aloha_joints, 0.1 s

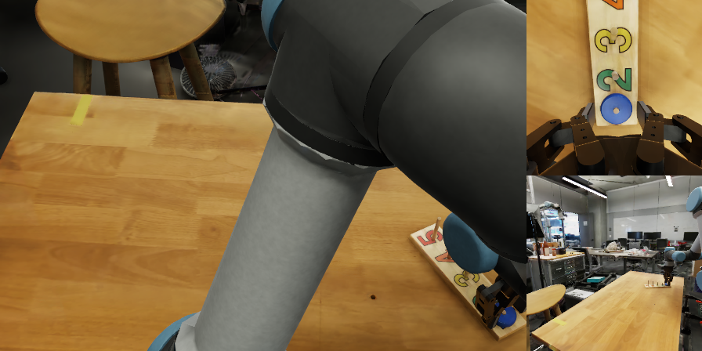R joints -235 -69 126 -147 -90 -88, 376 -300 33, 0 0 -100, 55 -84 0, 49. Camera -194 -3 865, 69 7 -72, 10 -99 0
[-4.095, -1.208, 2.207, -2.565, -1.571, -1.533, 0.58]

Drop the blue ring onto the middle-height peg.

[-4.095, -1.208, 2.207, -2.566, -1.571, -1.533, 0.11]
